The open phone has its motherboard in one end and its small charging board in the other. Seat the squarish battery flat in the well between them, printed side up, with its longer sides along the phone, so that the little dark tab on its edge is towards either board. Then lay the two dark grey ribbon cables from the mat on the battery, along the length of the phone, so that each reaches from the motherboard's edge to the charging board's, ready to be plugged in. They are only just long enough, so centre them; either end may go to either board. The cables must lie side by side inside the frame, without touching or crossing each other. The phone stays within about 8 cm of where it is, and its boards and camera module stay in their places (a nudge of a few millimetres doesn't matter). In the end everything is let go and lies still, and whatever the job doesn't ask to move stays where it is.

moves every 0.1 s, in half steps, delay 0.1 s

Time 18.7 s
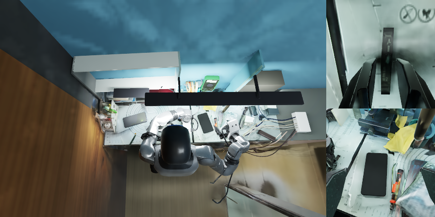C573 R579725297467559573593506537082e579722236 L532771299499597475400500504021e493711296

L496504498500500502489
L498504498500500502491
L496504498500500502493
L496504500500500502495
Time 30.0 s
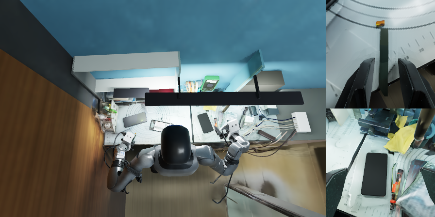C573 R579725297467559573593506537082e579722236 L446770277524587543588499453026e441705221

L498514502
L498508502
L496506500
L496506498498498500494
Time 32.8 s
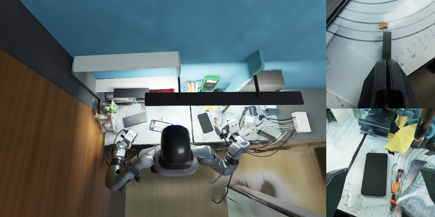C573 R579725297467559573593506537082e579722236 L449765281530586541580500440001e438703224

L569476544510550490500
L571482538508550490500
L571486534506548492500
L569490528504546492500
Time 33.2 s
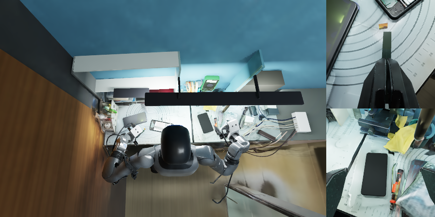C573 R579725297467559573593506537082e579722236 L460762288544583534560501420001e434703233

L567494524502544494500
L563496520500542494500
L558500516498538494500
L554502511496536496500
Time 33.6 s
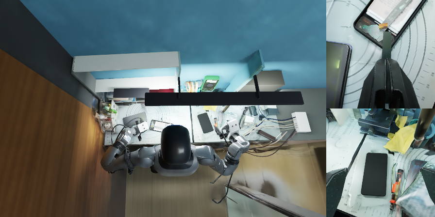C573 R579725297467559573593506537082e579722236 L470761295553581524537504407001e431704245

L552506507494538500500
L550510507494540502500
L552514509494544506500
L548516509496544508500
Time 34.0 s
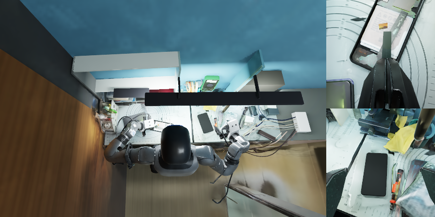C573 R579725297467559573593506537082e579722236 L480761298558581511516502401001e432710255

L530512505498530508500
L522512505498526508500
L524508511500526508500
L526504517504528506500
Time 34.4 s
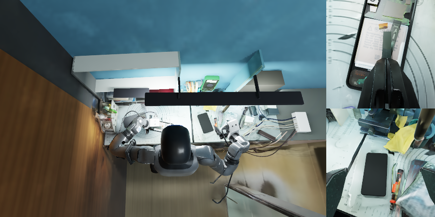C573 R579725297467559573593506537082e579722236 L486764299555583498497499400001e435716264

L518504510502522506500
L514502508502518504500
L514500510504516504500
L512500510504514502500
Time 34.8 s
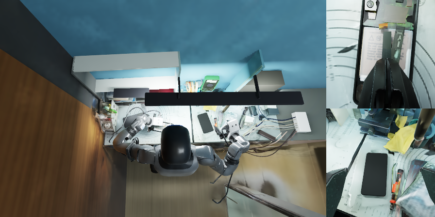C573 R579725297467559573593506537082e579722236 L489767300551585491486498401001e438719269

L512500512506514502500
L512500512506512502500
L512496512506512502500
L510494510504508500500
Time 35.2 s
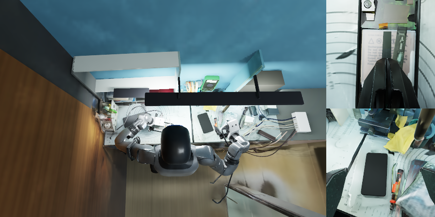C573 R579725297467559573593506537082e579722236 L490769301549587488481497402001e440720271

L506494508504506498500
L504492508
L504492506
L504492506
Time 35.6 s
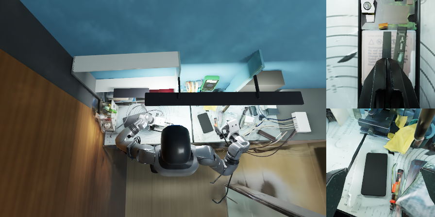C573 R579725297467559573593506537082e579722236 L491769301548587487478498402001e441721272

L504492506
L504492506
L504492506
L504494506
L502494504
L502494504
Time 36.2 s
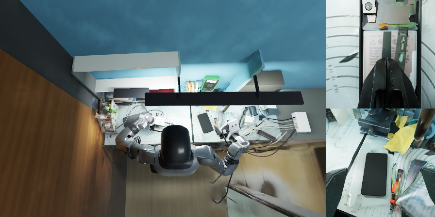C573 R579725297467559573593506537082e579722236 L491768302548587488478499402001e441721272

L502496502
hold
hold
hold
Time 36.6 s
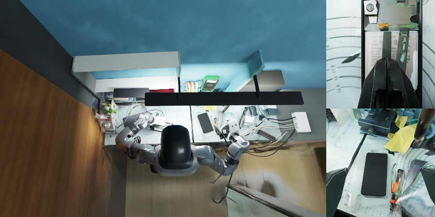C573 R579725297467559573593506537082e579722236 L491768302549587488477499403001e441720273

L502500502
L504502504500502500500
L504502504
L500504502
L498504498
hold
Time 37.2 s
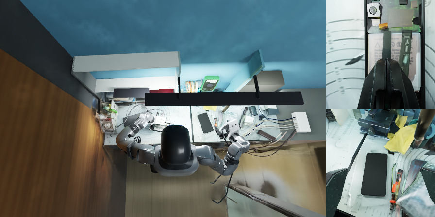C573 R579725297467559573593506537082e579722236 L492768303549586488477500403001e441721273

hold
hold
hold
hold
L500500500500500500515
